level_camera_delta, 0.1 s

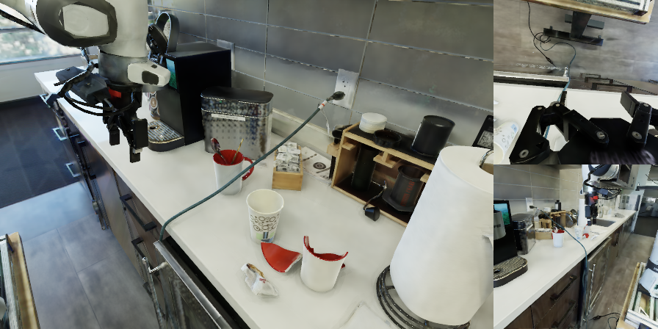R -269 334 559, -17 98 -9, -72 -6 69, 88. Camera 548, 1 54 84, 100 -2 0

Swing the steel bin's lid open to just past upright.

R504500506502498498500
